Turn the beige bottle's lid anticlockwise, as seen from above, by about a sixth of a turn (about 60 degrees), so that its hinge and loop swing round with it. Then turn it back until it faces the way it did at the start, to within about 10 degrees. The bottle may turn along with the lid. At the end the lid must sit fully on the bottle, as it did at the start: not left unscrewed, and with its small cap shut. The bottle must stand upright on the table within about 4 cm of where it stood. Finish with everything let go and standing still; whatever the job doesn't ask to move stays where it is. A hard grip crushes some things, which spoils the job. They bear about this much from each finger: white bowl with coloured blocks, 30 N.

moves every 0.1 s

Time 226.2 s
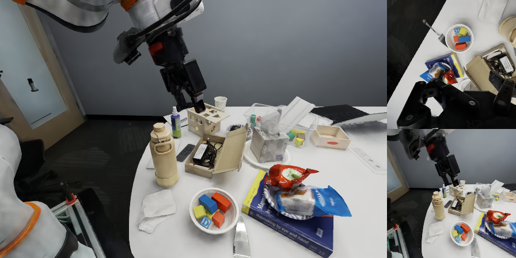C532 R498545339531595491453524585084e383470270

R494502507500494502500
R488504514499489504500
R480508523498481506500
R474510528498477508500
R471512530498474509500
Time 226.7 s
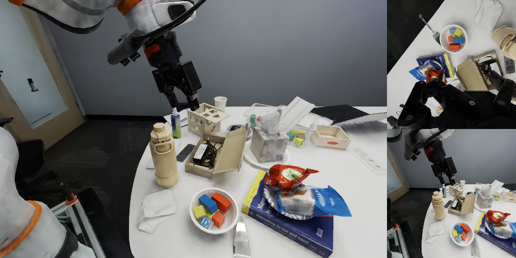C532 R494547344530595493441524577084e385469269

R470513530498473510500
R471515530498472511500
R472516530498472511500
R473517529498472511500
R474518530498472511500
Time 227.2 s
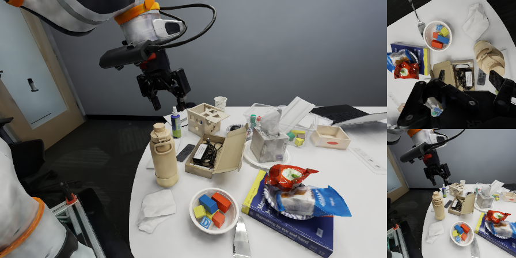C532 R483552355520598498416518552084e392468266

R475519531498472511500
R477520532499472510500
R480520531499474510500
R484518529500477509500
R488515525500480508500
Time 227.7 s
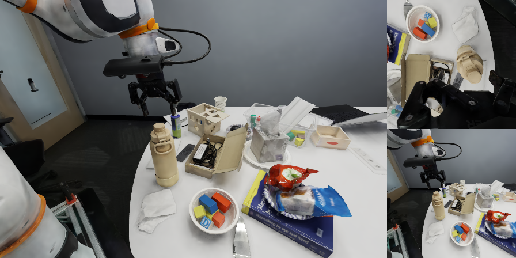C532 R472561365508600499402508519084e401464269

R494509519501486505500
R496507516501489504500
R497506515501490504500
R496506514501490504500
R497505514502491504500
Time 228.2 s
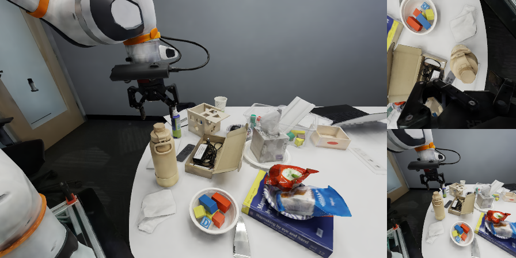C532 R469565369504600499400504505084e406463272

R497505513502492504500
R498505513502493504500
R498505513501493503500
R499504512501494503500
R500501511502495503500
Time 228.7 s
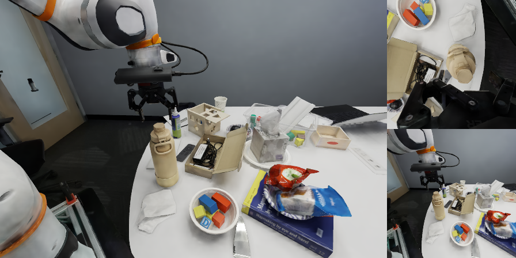C532 R468568370502600498400502498084e408462274

R501499510502497502500
R502498508502498502500
R502497508502498501500
R502498507502498501500
R501498506
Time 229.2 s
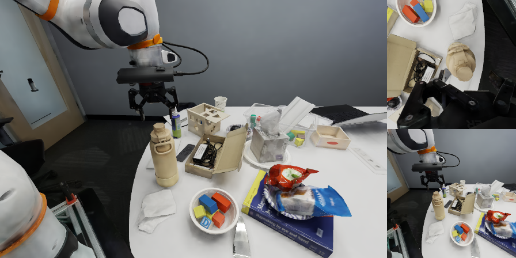C532 R468568372500600499400500496084e409462275

R501499504
R500500502
hold
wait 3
R500505499
R500509499
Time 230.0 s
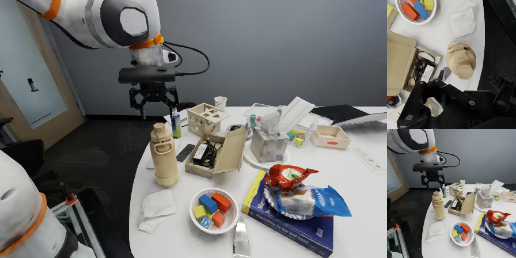C532 R468568373500600500400500495084e410462276

R499519498
R498527496
R498523496
R498523496
R499520497
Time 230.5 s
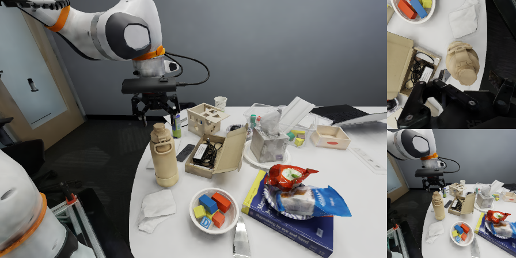C532 R468575373500600500400500495084e411461279

R499519497
R498516496
R499514497
R499513497
R499512497
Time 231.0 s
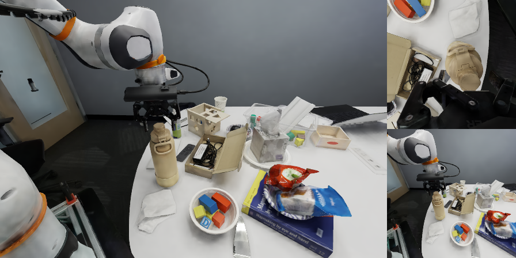C532 R468580373500600500400500495084e413461281

R499512497
R499512497
R499510497
R499508497
R499505497
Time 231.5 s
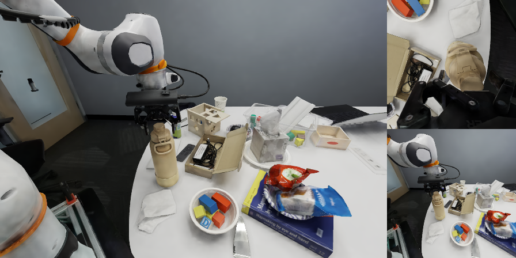C532 R468583373500600499400500495084e414460283

R499503497
R499502497
R499502496
R499502497
R499501497
R499500498
